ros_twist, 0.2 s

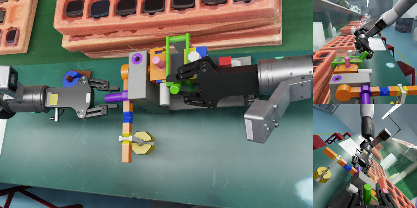R 296 -40 189, -7 100 0, 73 5 68, 26. L 290 112 139, 7 -97 -24, -100 -7 0, 30. Camera 149 -197 696, 21 34 -92, 8 -94 -34

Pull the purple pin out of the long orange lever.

right_twist: {linear: {x: -0.003, y: -0.111, z: -0.001}, angular: {x: 0.00, y: 0.00, z: 0.00}}
right_gripper: {position: 0.035}
left_twist: {linear: {x: 0.001, y: 0.003, z: 0.005}, angular: {x: 0.00, y: 0.00, z: 0.00}}
left_gripper: {position: 0.030}
